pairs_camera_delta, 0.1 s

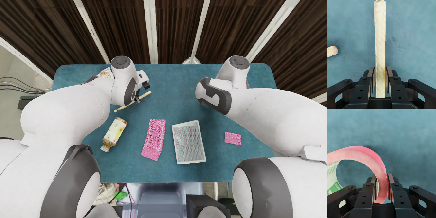R 261 -47 841, 0 35 94, -1 94 -35, 14. L -155 -56 866, -1 35 94, 53 80 -29, 16. Camera 846, 0 -35 -94

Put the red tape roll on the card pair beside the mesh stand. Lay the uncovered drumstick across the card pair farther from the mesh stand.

R: position x=+9 y=+19 z=-8 rotation rx=+0.1 ry=-0.1 rz=+0.0 grip=-13 | L: position x=-12 y=+0 z=-18 rotation rx=+0.0 ry=-0.8 rz=-2.1 grip=-16
